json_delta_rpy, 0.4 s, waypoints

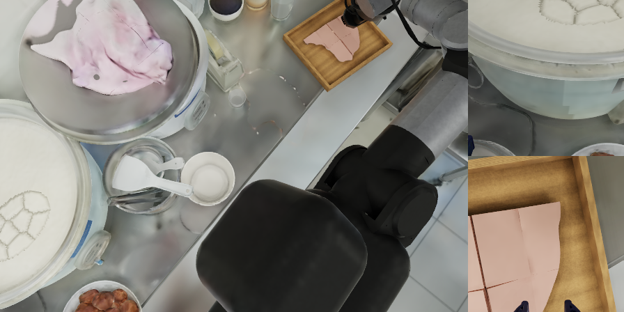R 218 -726 109, 21 -35 -91, -45 -86 23, 25. L 346 404 300, 76 -33 -57, -41 -91 -2, 103. Camera 117 -4 1072, 14 -19 -97, -80 -60 0

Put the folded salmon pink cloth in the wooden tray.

{"right": {"position": {"x": -16.3, "y": 30.6, "z": 56.5}, "rotation": {"roll": 5.4, "pitch": -0.5, "yaw": 2.6}, "grip": 0.25}}
